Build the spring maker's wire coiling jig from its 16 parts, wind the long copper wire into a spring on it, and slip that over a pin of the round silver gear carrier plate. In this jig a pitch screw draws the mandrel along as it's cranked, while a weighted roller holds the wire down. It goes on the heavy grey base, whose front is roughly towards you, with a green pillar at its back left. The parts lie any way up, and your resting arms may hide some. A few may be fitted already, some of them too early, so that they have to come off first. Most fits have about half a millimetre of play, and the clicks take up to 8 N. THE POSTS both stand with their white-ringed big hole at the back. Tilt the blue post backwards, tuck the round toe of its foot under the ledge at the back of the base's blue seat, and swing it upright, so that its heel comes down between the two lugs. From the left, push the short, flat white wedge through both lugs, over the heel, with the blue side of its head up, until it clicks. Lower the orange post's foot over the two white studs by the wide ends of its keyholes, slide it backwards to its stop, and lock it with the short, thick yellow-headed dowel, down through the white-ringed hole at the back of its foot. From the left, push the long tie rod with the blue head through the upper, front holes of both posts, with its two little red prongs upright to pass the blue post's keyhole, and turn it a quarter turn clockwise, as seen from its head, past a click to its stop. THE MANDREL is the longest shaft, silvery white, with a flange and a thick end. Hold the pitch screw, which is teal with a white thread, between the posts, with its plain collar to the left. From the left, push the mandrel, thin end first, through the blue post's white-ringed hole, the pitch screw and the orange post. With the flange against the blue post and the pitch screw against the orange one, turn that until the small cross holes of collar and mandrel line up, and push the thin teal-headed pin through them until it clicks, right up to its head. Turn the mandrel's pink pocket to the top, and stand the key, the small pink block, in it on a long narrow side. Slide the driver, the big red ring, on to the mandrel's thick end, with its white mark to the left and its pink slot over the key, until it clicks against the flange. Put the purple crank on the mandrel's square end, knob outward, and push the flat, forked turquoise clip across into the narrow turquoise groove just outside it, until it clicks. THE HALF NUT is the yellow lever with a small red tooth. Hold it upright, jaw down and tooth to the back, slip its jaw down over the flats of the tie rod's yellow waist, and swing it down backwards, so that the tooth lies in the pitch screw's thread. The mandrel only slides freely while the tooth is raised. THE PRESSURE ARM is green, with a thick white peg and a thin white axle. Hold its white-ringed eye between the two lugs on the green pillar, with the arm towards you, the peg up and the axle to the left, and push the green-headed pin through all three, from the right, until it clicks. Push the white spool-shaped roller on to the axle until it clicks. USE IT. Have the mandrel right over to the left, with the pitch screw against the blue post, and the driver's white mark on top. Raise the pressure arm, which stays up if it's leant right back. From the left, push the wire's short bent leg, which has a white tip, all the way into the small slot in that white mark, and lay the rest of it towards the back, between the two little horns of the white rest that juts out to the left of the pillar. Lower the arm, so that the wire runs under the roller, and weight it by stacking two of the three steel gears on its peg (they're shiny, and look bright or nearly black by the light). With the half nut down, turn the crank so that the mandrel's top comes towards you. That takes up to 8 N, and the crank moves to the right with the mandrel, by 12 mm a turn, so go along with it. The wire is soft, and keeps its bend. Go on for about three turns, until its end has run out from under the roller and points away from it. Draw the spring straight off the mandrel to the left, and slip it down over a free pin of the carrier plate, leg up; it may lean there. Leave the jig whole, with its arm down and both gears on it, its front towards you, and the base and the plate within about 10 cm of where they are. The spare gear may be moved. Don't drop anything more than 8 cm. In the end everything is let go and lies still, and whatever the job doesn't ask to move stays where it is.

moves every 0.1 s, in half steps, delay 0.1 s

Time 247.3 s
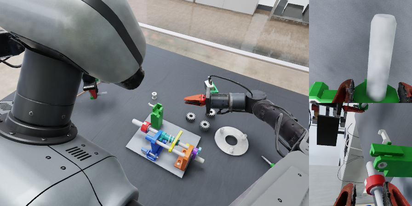C549 R535632369405523522525596510018 L437653398510599489518488402032

L621416471457470471490
L621422467457470473490
L623430465455470473490
L625434463453472471490
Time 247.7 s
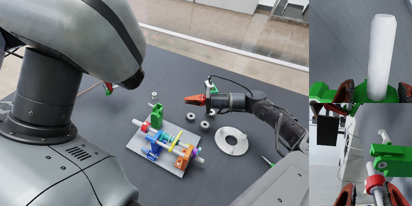C549 R535632369405523522525596510018 L460638391534587464533453418032

L625442461453470473490
L623448457451468473490
L625456455449470471490
L625466455447468471490
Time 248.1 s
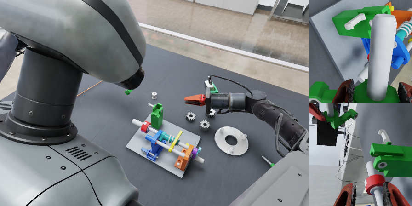C549 R535632369405523522525596510018 L485625384559562449535423447032

L611482459449470473490
L597494460453472475490
L567514472460476481490
L545524479468482485490
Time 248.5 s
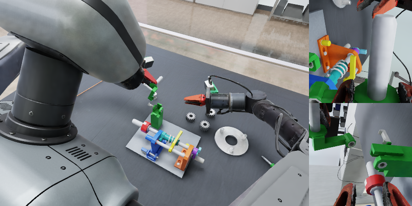C549 R535632369405523522525596510018 L506620377580530448525405483032

L522528491478488491490
L510528496484492496490
L504516498492496498490
L502508500
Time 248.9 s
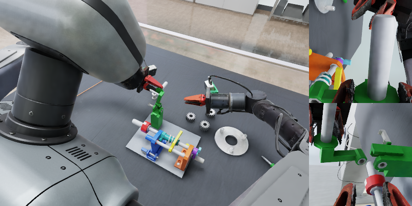C549 R535632369405523522525596510018 L510625375585518450519402498031

hold
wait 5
L496506504498502500490
L494512506496504500490
L494516502
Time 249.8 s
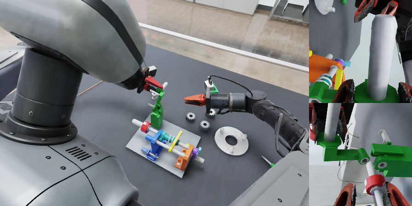C549 R535632369405523522525596510018 L510625376585517451519402499031

L498516498
L502510494
L504506496498500502490
L500502496496500496490
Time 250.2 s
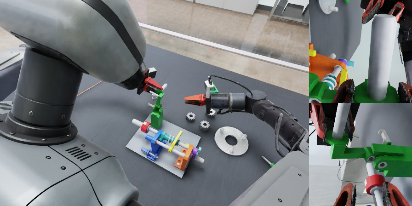C549 R535632369405523522525596510018 L510628377585517450520402500031

L494502498492502488490
L490504500488502484490
L490506500486502484490
L490508500488500488490
